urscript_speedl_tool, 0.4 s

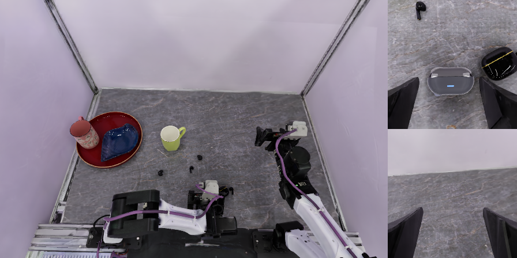R 290 688 441, -4 2 100, 99 13 3, 84. L 53 900 252, 1 50 87, 100 3 -2, 82. Camera 939, 1 84 54, 100 -1 0

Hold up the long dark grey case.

speedl(in_tool([-0.001, 0.000, 0.000, 0.00, 0.00, 0.00]), a=5) # right
rq_move(0) # right
speedl(in_tool([-0.021, 0.000, 0.012, 0.00, 0.00, 0.00]), a=5) # left
rq_move(0) # left
